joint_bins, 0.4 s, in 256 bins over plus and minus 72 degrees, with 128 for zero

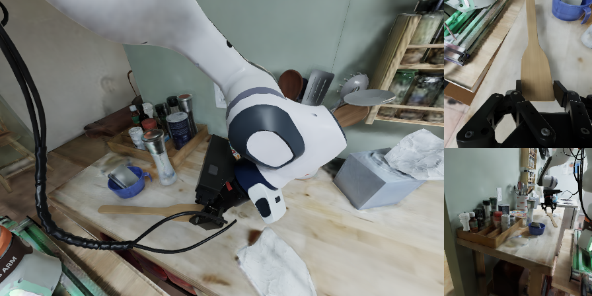R joints -46 28 -7 -111 14 93 8, 291 -286 71, -28 67 -68, 93 37 -2, 51. Camera 104 -494 448, 68 43 -59, 48 -87 -8

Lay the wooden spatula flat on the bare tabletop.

128 128 128 128 128 128 128 30
